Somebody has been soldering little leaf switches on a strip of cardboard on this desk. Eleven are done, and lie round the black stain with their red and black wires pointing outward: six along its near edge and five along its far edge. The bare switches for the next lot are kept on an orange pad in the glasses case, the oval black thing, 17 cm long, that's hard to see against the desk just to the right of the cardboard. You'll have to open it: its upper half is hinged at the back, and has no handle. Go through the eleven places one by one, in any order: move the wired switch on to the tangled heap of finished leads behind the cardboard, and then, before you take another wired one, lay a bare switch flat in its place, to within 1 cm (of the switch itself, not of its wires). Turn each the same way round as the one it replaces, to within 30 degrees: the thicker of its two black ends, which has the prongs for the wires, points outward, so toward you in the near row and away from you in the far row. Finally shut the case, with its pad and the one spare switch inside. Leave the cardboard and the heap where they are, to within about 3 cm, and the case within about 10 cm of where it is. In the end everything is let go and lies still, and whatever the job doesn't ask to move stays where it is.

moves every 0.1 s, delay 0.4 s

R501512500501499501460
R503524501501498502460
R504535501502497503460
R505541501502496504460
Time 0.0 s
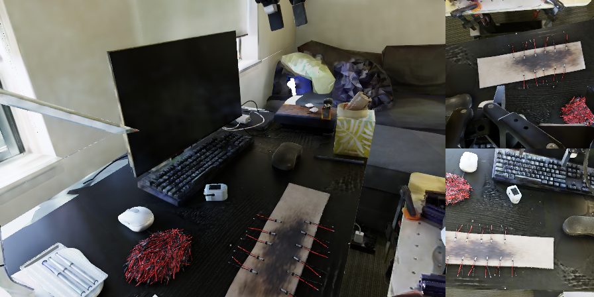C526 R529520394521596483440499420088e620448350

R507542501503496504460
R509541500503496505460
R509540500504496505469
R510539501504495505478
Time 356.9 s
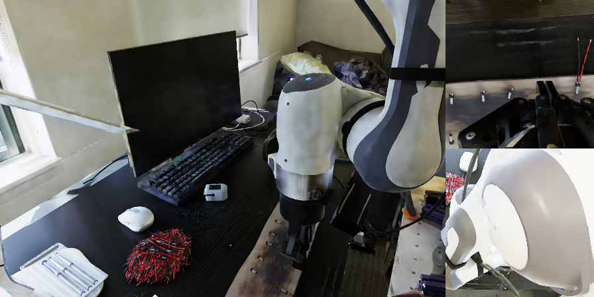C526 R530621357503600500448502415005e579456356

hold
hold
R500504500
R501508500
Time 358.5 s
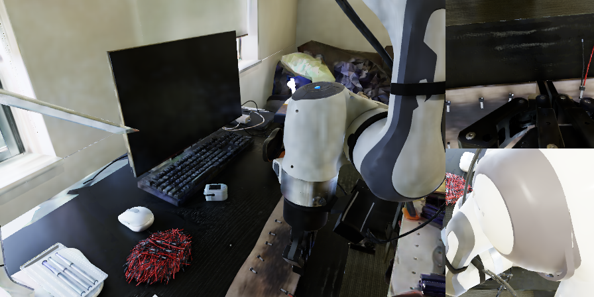C526 R531624357500600500447500415004e574458356

R494508500
R496507500
R498504500500500500514
R499501501500500500512
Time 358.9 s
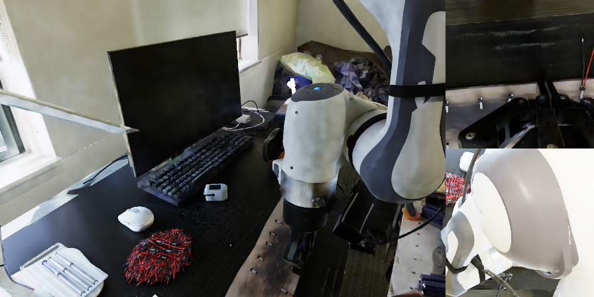C526 R530625357500600500447500415004e573459356

R501499501500500500512
R501497501
R501497501
R501497501
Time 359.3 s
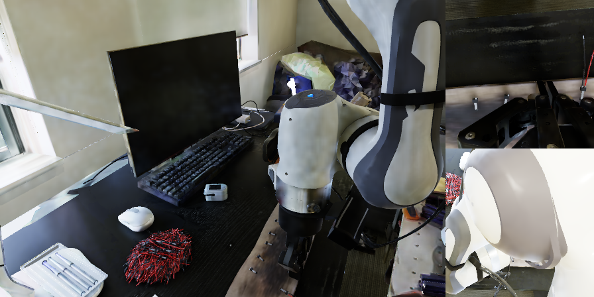C526 R529627357501600500447501415014e571460356

R501497501
R501497501
R501497501
R501497501
R501498501
R502498501
R502499501
R503495500
R503490500
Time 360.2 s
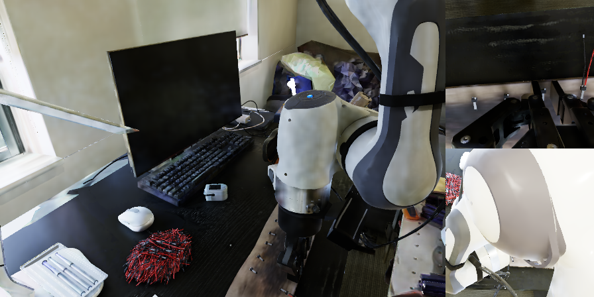C526 R528627357500600500447500415017e570460356

R501484499
R499480497
R492482492
R487486487
R485492484500501499500
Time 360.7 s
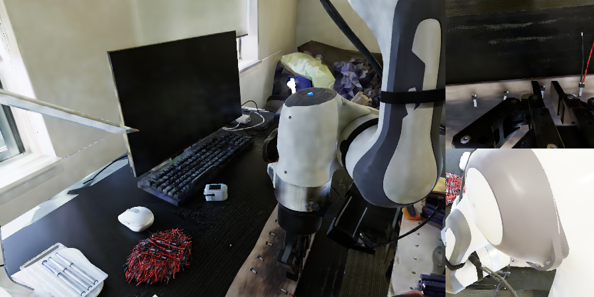C526 R528625357500600500447500415017e573459356

R487497485
R487500485
R487501487
R487502488
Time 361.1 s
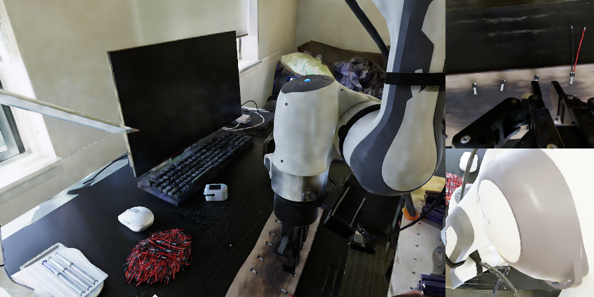C526 R525620356499600500447500415017e577456356

R488502488499501498500
R488503488
R489504488
R489504488
